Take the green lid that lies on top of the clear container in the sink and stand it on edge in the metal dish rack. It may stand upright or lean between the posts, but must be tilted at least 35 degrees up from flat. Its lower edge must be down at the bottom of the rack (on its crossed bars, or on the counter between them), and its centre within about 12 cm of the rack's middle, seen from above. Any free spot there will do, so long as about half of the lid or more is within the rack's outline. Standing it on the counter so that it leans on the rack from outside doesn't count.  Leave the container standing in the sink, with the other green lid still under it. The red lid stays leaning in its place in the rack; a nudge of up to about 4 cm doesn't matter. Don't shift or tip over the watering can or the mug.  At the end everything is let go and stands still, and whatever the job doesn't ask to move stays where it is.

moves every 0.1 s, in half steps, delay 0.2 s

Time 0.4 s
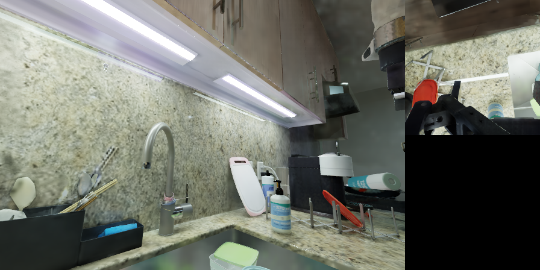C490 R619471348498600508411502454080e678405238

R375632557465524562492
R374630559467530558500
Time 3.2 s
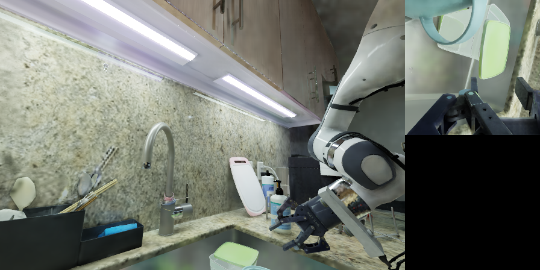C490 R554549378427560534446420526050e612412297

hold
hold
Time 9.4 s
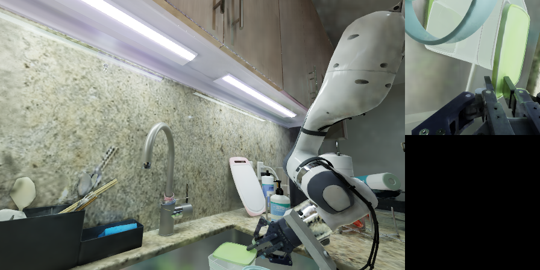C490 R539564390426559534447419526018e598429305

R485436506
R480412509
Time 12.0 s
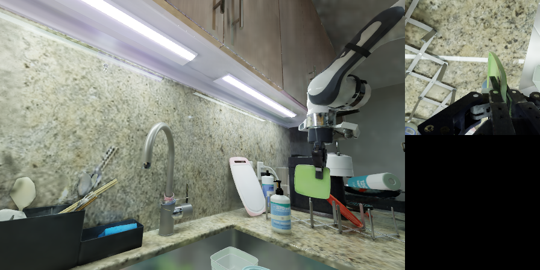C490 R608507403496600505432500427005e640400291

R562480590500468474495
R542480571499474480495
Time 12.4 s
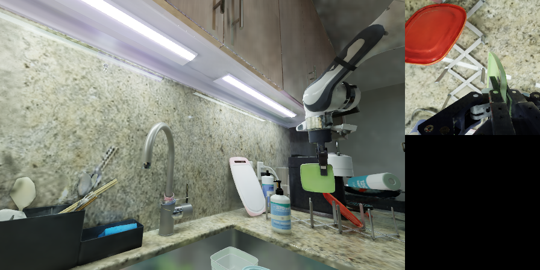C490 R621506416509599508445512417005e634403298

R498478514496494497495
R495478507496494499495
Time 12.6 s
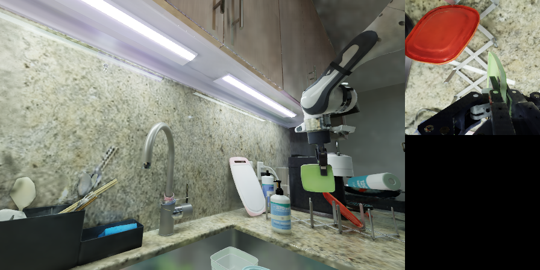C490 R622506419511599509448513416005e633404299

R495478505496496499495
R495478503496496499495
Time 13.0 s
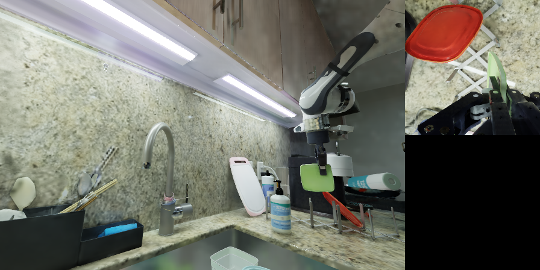C490 R622505419512599508449513415005e632405300

R498496502
hold
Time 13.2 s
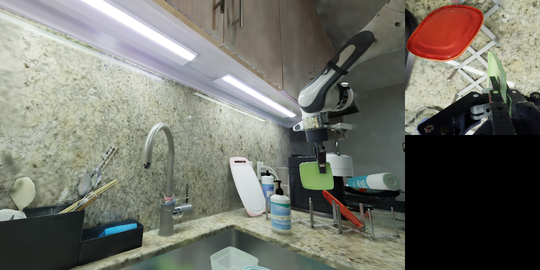C490 R622504420512599508449513415005e632405300

R496504499
R496504497
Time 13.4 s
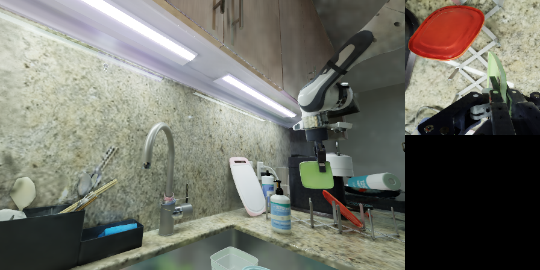C490 R622503420512599507450513414005e632405300

R494502497
R494500499
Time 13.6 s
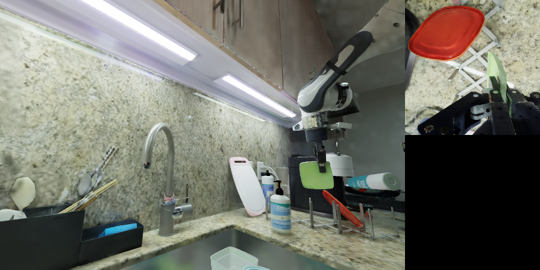C490 R622503420513599507450513414005e632405300

R494500499
R496500499
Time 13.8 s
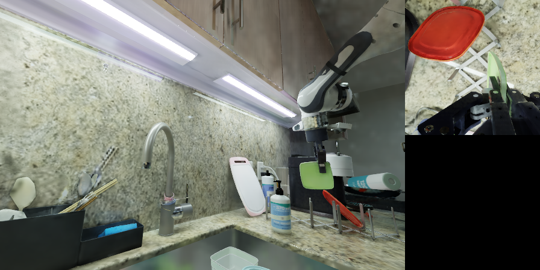C490 R622504420513599507450513414005e632405300

hold
hold
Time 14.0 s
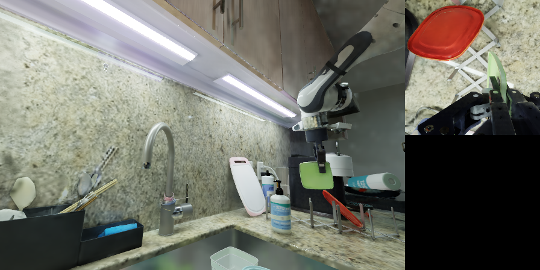C490 R622504420512599507450512415005e632405300

hold
R497530504501500506495
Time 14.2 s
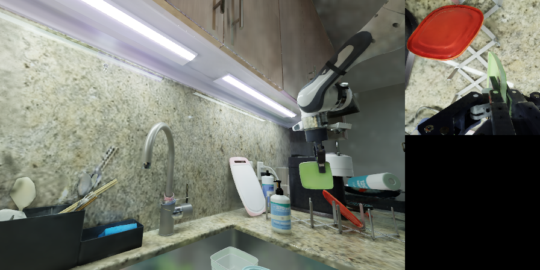C490 R621503420512599507449512415005e632405300

R495560509504502513495
R496572512504502515495
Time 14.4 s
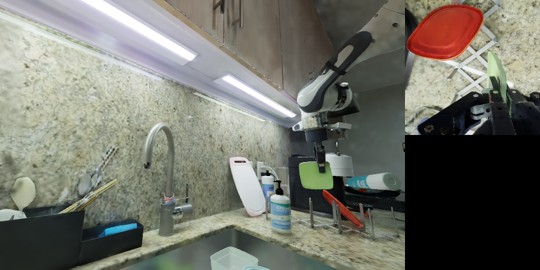C490 R621504420511599507449512415005e631405301

R500590516506504517495
R499598518508504517495
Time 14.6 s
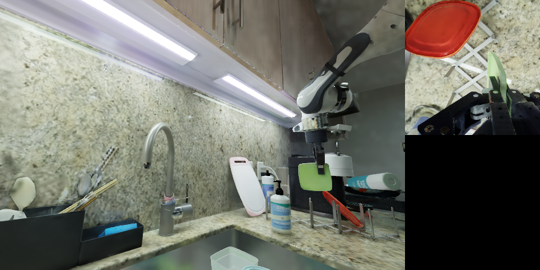C490 R620508420507599507448510415005e631406302

R497588518508504517495
R498590514508502513495
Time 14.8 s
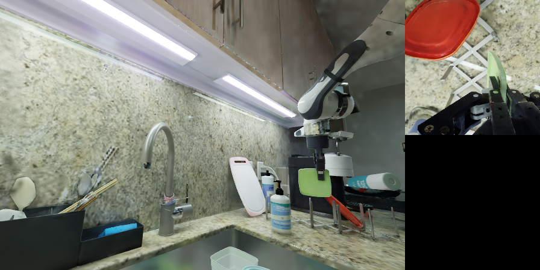C490 R620514421503600507447508416005e630407304

R499582510507502509495
R499576506505500507495
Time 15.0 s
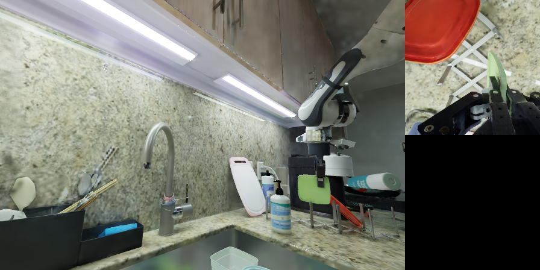C490 R620521422500600508446507416005e629409306

R499562504505500505495
R500552502510500499495
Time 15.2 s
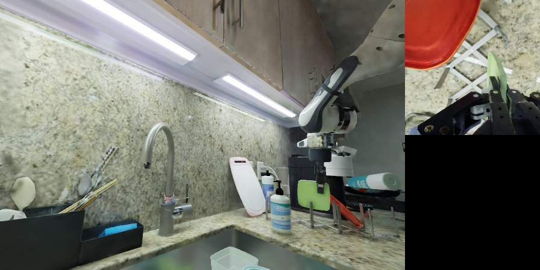C490 R620526423498600509445506416005e628411308

R500542500517500496495
R497536495519500493495
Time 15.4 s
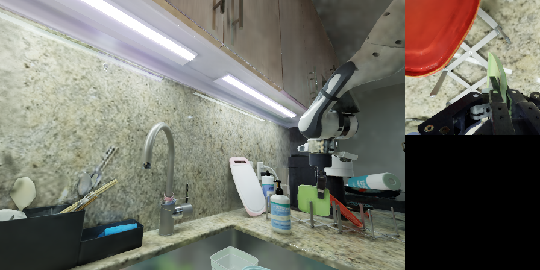C490 R620530423498600510445507416005e627412310

R497532492517500492495
R495526489515500492495
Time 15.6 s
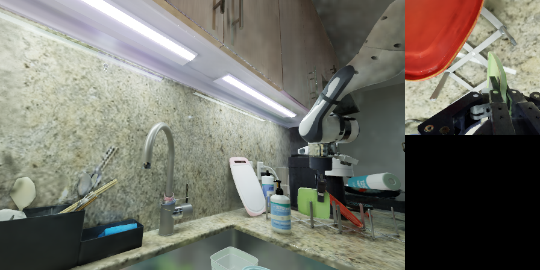C490 R620533424499599514446511417005e626413310

R499524490513502494495
R505522493511504493495
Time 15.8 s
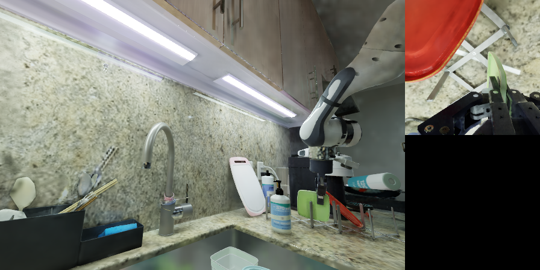C490 R618535423500599517447514416005e625413310

R507522493511504493495
R507518495509504495495
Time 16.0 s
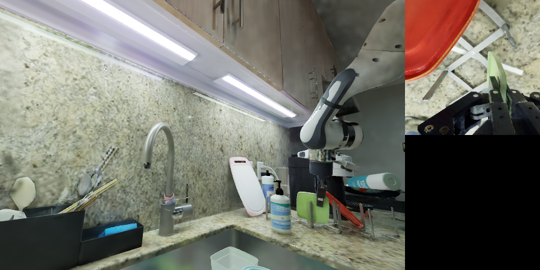C490 R618537423501598519447517417005e624413310

R507512495507504495495
R505508495505504497495
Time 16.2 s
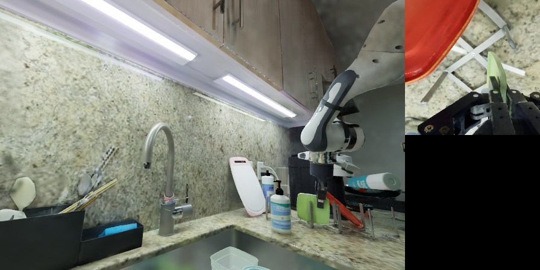C490 R618538423502598520448518417005e624413310

R503504494505504497495
R503504494505504497495
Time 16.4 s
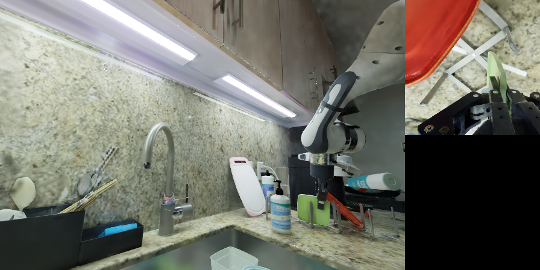C490 R619538423502598521447519417005e623413310

R503504494505504497495
R503504494
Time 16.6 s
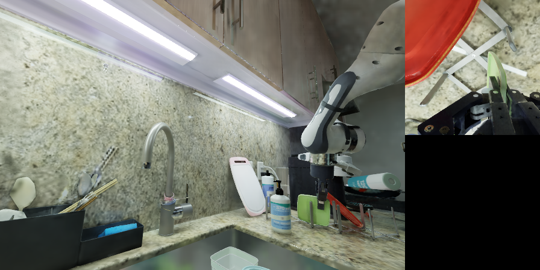C490 R619538423502598521447519417005e623413310

R503502494
R503500492
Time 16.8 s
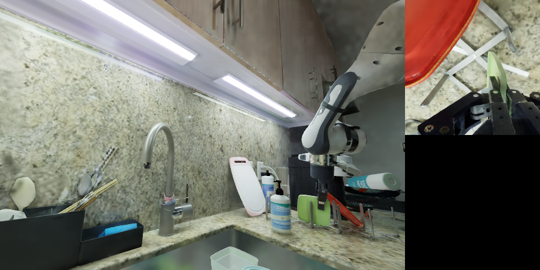C490 R619539423504597522447521418005e623413310

R501500492
R501500492
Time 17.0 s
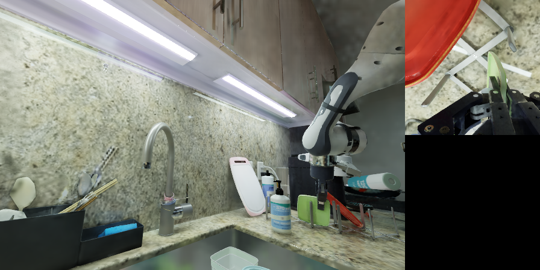C490 R619539423504597523446522418005e623413309

R501500494
R501500494
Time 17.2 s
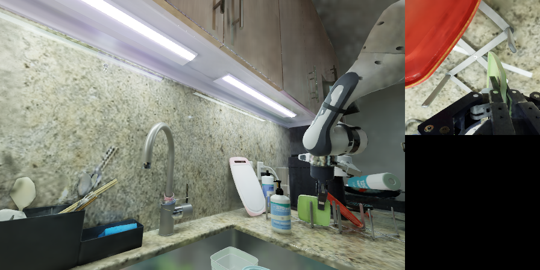C490 R619539423505597523446522419005e623413309

R499500496
hold
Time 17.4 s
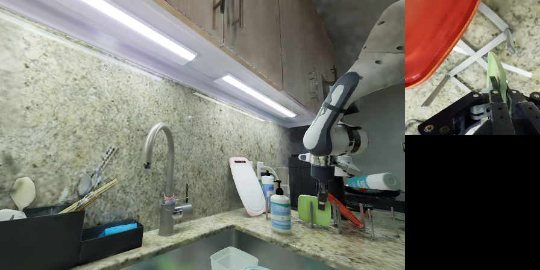C490 R619539423504597523446522419005e623413309

hold
hold
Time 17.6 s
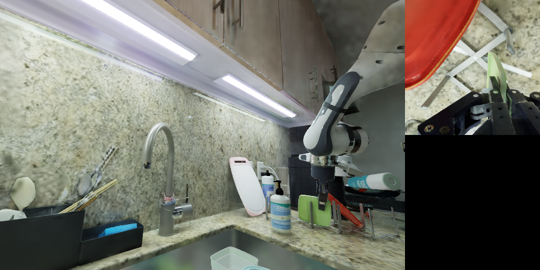C490 R619539422504597523446522419005e623413309

R498500498500500502527
R498498498500500502527
R498496498500500500531
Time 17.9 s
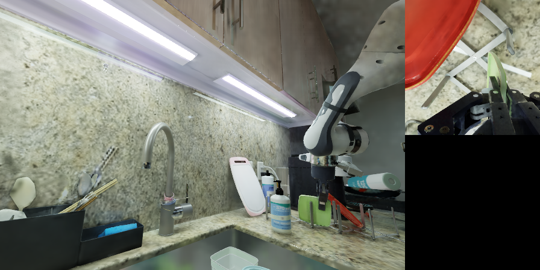C490 R619539422504597523446522419007e624413309

R499488504500500500521
R497466504502500500520
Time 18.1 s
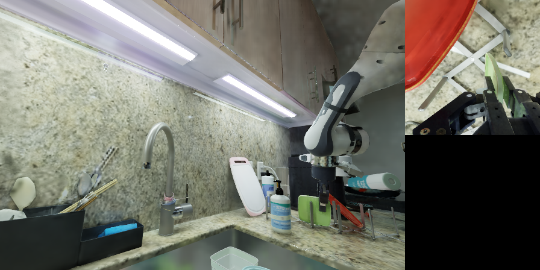C490 R619540421504597522446521418025e624413309

R496448499500500500512
R493420493500500500516
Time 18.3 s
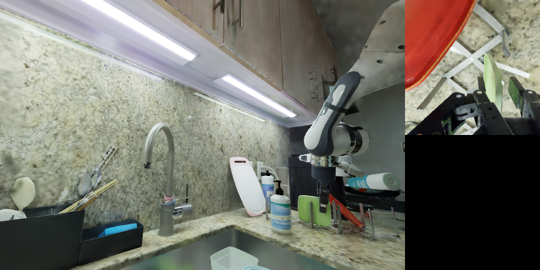C490 R619539421504597523447521418038e624412309

R492400485500500500510
R490386482500502502516
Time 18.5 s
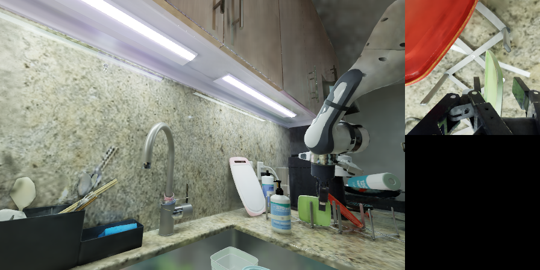C490 R618535422504597523447522418046e625411307

R491384479498502502509
R497402481498502502512
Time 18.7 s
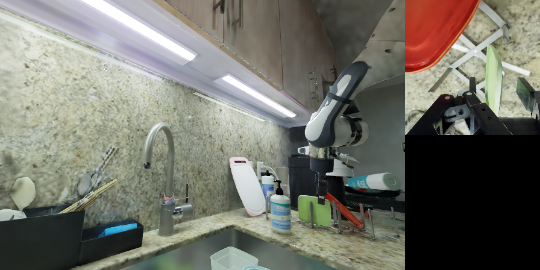C490 R617528421504597524447522418054e628408304

R500420486
R503450492
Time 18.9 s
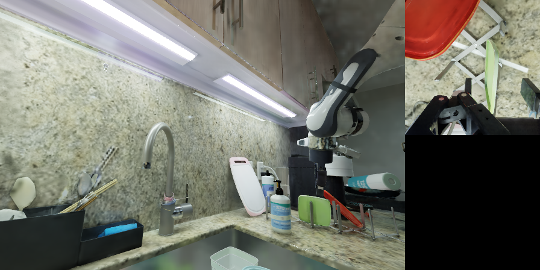C490 R617520420504597523447522418062e631405300

R503474494
R502490498
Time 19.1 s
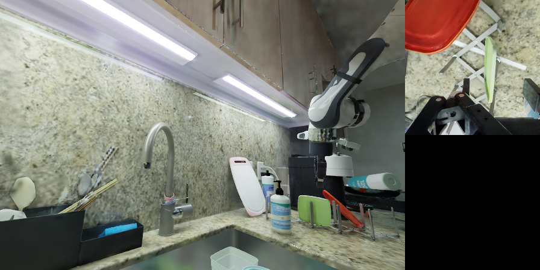C490 R617515419503597523447521418066e634403298

hold
R500496502
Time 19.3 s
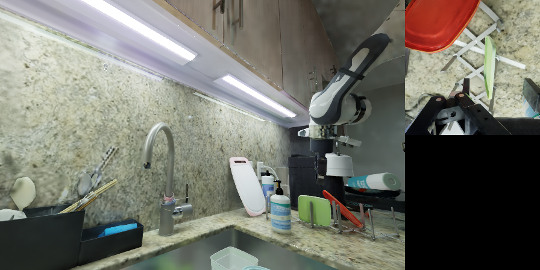C490 R617514419502597523447521418066e635403297

R499494504
R499494504
